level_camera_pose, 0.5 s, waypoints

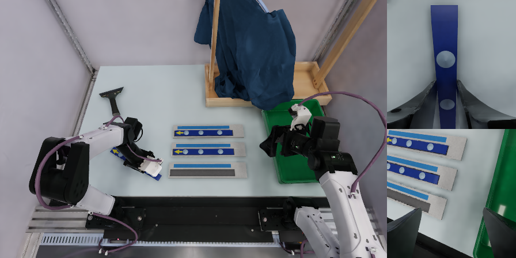R 262 686 351, -40 60 70, 92 29 27, 88. L -223 840 326, 32 93 -19, -49 -1 -87, 25. Camera 858, -2 86 51, 100 2 0
R565672338460560570592529527088 L444710331532593481451499413025

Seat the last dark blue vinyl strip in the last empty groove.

L450699334541591497453518413000
